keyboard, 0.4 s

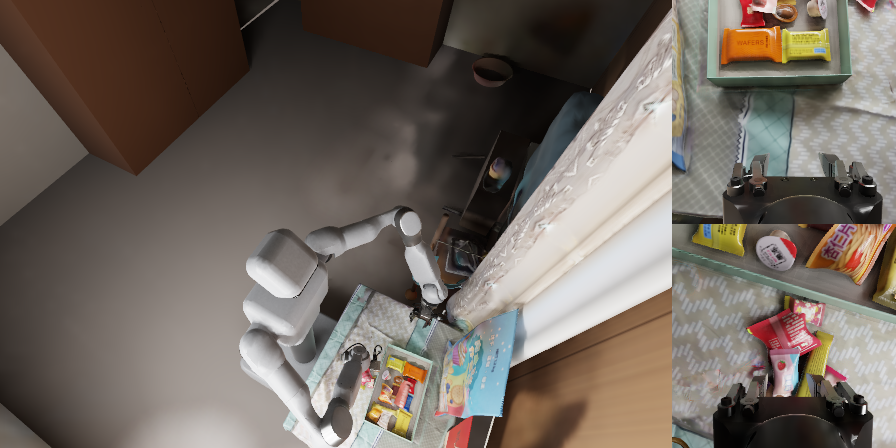R 95 1813 324, 1 100 0, -10 0 -100, 44. L 388 1728 528, -10 98 -17, -92 -2 40, 56. Camera 1858, 0 84 54, 100 0 0

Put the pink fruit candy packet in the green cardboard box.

R> f12 x3
